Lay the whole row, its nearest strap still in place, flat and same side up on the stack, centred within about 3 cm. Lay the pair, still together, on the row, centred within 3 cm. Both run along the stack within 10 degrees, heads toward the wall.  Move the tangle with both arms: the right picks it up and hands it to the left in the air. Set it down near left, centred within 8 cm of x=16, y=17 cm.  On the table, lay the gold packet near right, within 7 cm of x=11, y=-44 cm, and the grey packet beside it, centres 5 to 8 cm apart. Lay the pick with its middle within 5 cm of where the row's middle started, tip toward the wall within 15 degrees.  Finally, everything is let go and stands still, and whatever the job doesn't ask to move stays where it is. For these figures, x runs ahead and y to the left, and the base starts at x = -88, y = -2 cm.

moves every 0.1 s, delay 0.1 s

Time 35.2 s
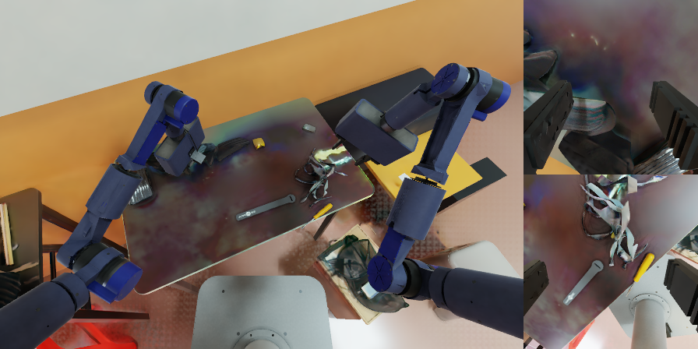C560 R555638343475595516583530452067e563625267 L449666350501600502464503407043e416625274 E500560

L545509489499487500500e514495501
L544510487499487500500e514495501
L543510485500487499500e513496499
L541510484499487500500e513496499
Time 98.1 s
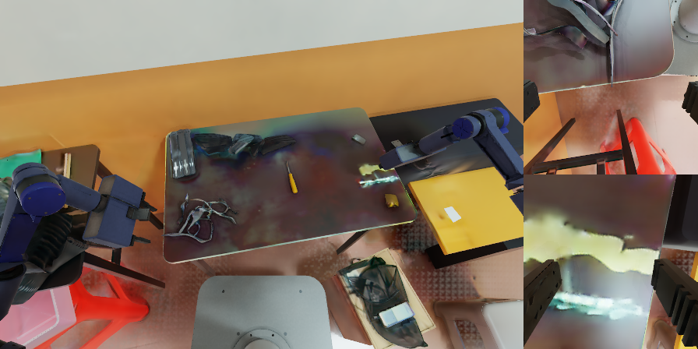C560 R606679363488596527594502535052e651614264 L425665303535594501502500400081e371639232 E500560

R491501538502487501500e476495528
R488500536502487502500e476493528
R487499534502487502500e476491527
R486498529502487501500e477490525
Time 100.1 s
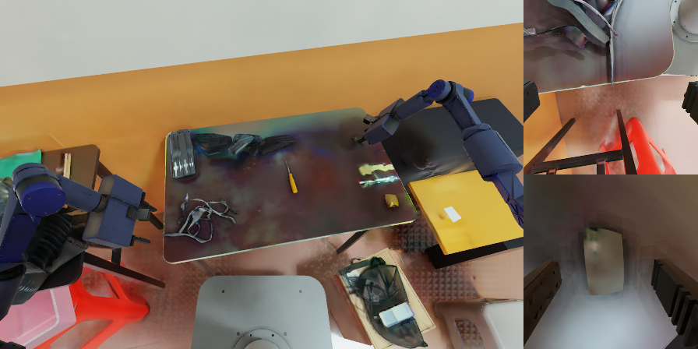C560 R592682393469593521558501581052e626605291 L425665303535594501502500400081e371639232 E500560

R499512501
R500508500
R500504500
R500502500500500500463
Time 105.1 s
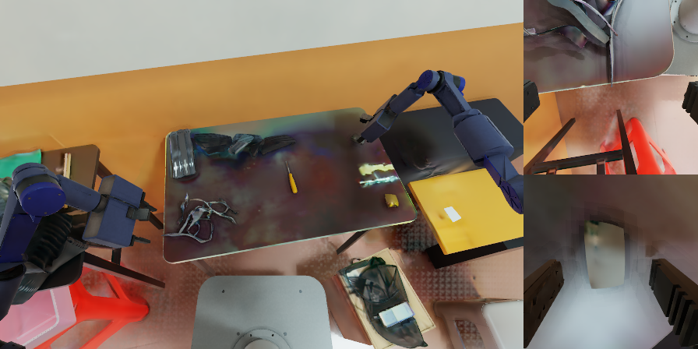C560 R592681393479597514559501580049e621598297 L425665303535594501502500400081e371639232 E500560

hold
hold
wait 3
R499501501
R499502501500499500500
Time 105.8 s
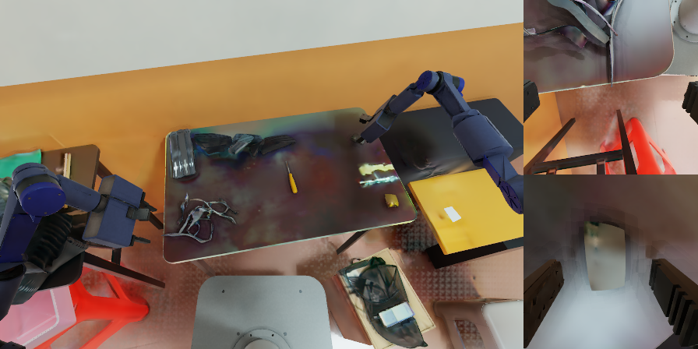C560 R592682393479597514559501580049e621598297 L425665303535594501502500400081e371639232 E500560

R498502501500498500500
R498502501
R498502501500499501500
R498502501500498500500
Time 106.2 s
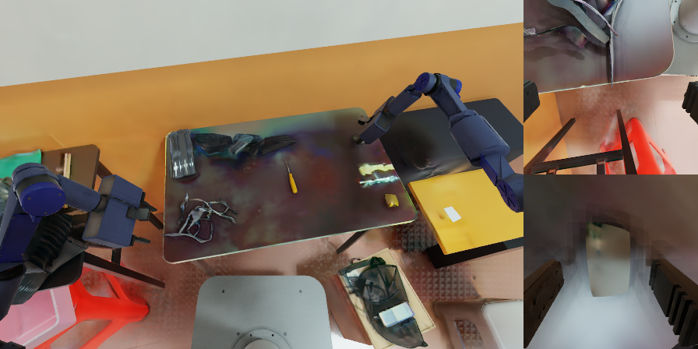C560 R591684392478597514558501582049e619598297 L425665303535594501502500400081e371639232 E500560

R498502501500498500500
R498502501
R498501501500499500500
R499502501
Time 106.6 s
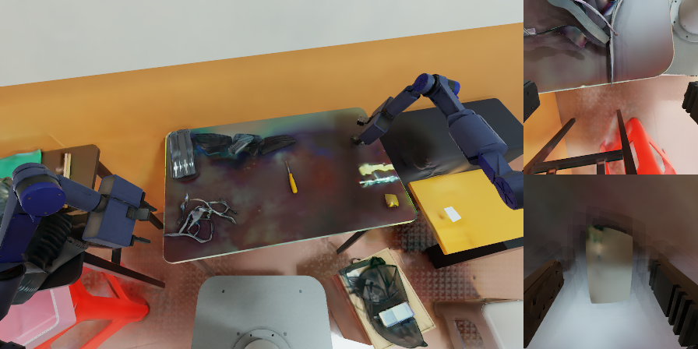C560 R590685393478597513556502583049e618597298 L425665303535594501502500400081e371639232 E500560

R499503501
R500502500
R500502500
R500503500
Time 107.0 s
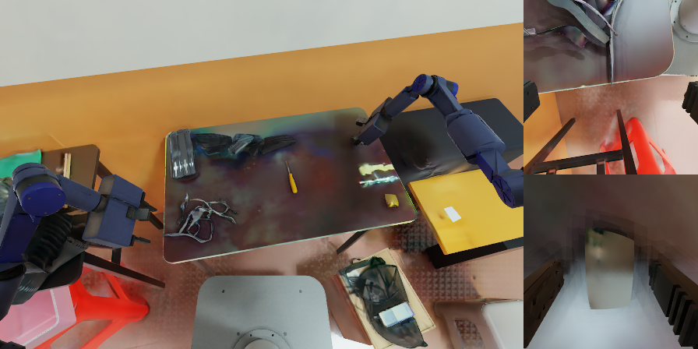C560 R590686393478597513555501583049e617596299 L425665303535594501502500400081e371639232 E500560

R500503500
R500503500
R499502501
R500500500
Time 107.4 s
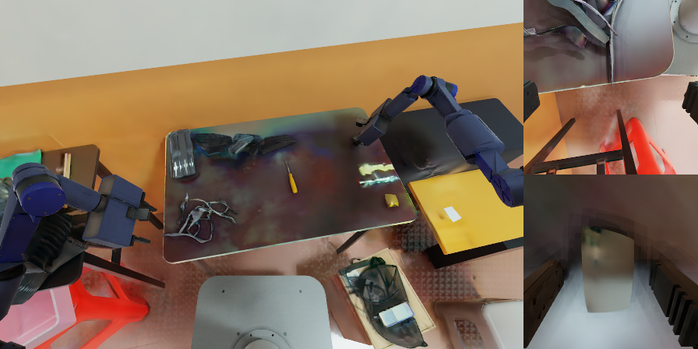C560 R590687393478597513555501583049e616596299 L425665303535594501502500400081e371639232 E500560

R500500500
hold
R500499500
hold
R500500500500500500462
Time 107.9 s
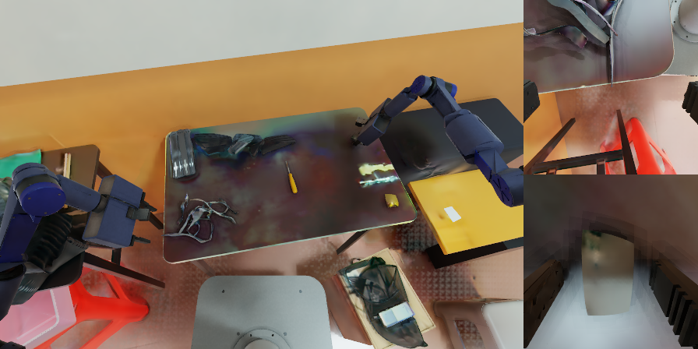C560 R590687393477596513555501583049e616596299 L425665303535594501502500400081e371639232 E500560

R499500500500500500462
R500499500500500500476
R500499500500500500488
R500500500500500500488
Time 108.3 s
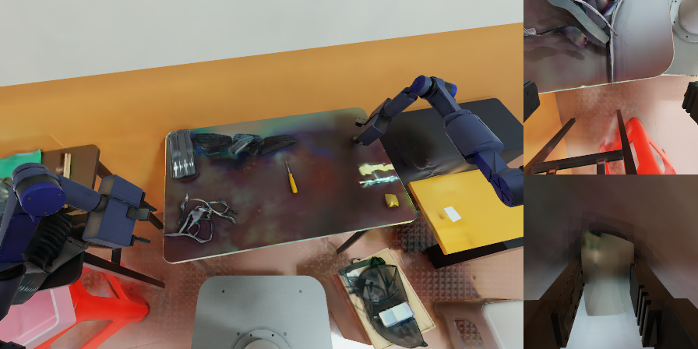C560 R590687393477596513555501584024e616596299 L425665303535594501502500400081e371639232 E500560

R500500500500500500488
R500496500
R500492500
R500485500
R500478500
R500471489
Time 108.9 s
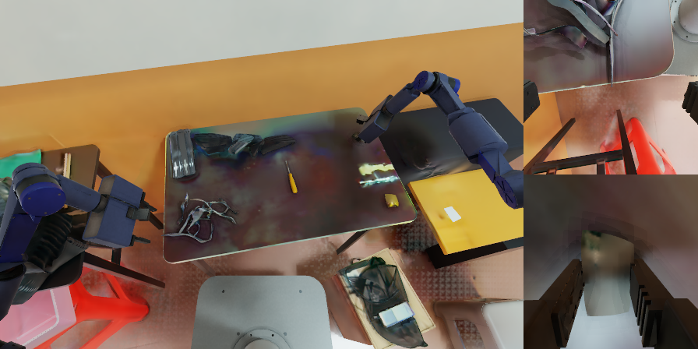C560 R590682393477596513555501583024e619597298 L425665303535594501502500400081e371639232 E500560

R501466478
R503467473
R501466473
R502481485
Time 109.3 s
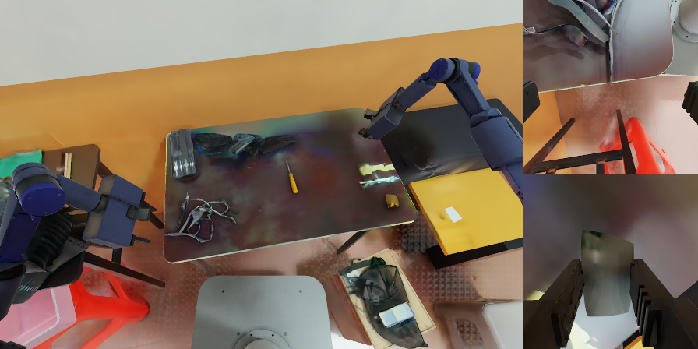C560 R589665383477596513555502583024e631601291 L425665303535594501502500400081e371639232 E500560

R501496497
hold
hold
hold
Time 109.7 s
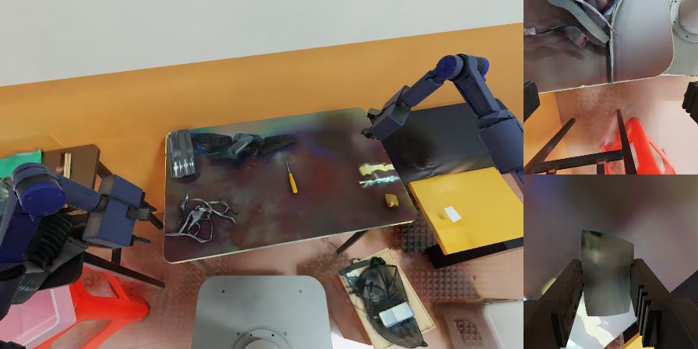C560 R589664382477596513555502584024e634603288 L425665303535594501502500400081e371639232 E500560

hold
R500503497e501503497
R498511486e504513489
R496519472499499501490e507525477
R496526460e509533466
R498529450500500502490e512538456
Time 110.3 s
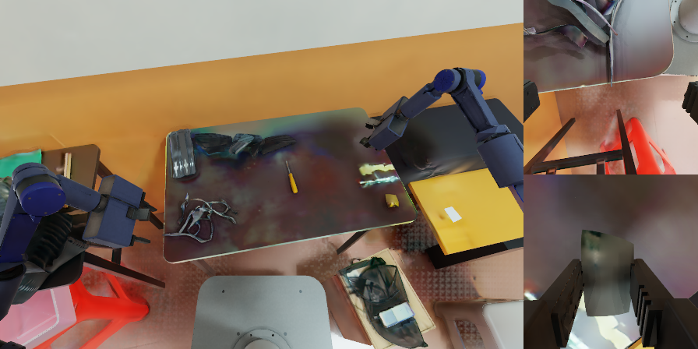C560 R588671371476596513554502584024e636611279 L425665303535594501502500400081e371639232 E500560

R500529441e515538447
R502526436e514533444
R503521436500501499490e513528444
R503516439e512521446
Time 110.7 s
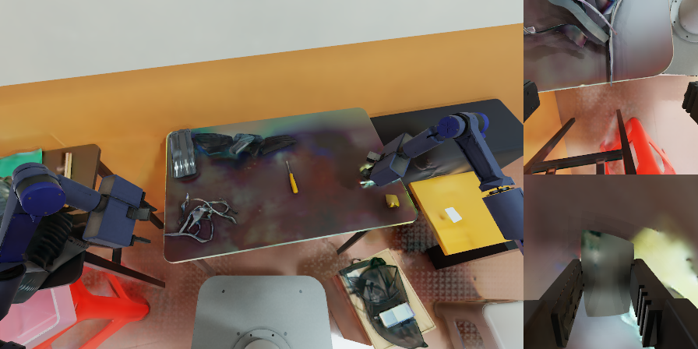C560 R588681345475596513555502584024e642625258 L425665303535594501502500400081e371639232 E500560

R504510447500499498490e510515454
R503506458e508509464
R502503476e505504479
R502501491e502501492
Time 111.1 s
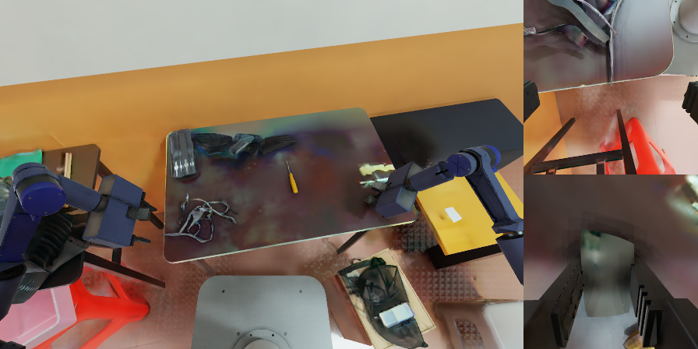C560 R589684328477596513554501584024e645630243 L425665303535594501502500400081e371639232 E500560

R501500498
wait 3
R500501500
R500503500
R500503500
